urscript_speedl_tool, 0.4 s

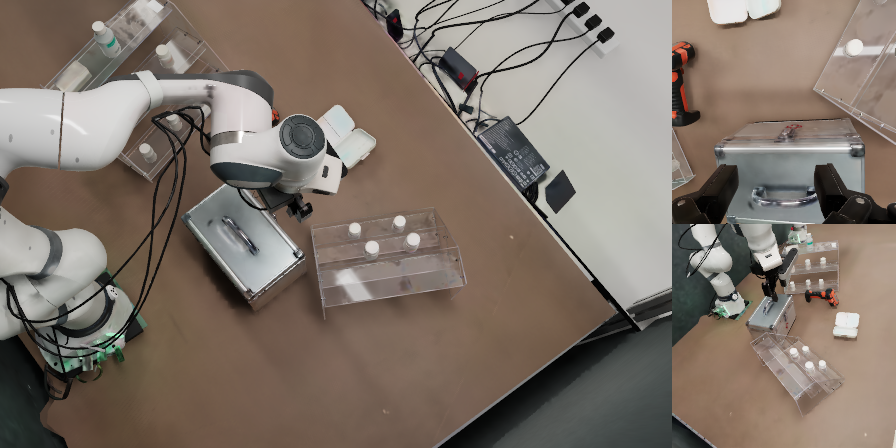R -112 1210 447, -18 98 11, 57 19 -80, 63. Camera 1493, 0 95 30, 100 0 0

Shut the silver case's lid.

speedl(in_tool([0.000, -0.001, -0.002, 0.00, 0.00, 0.00]), a=5)
rq_move(1)
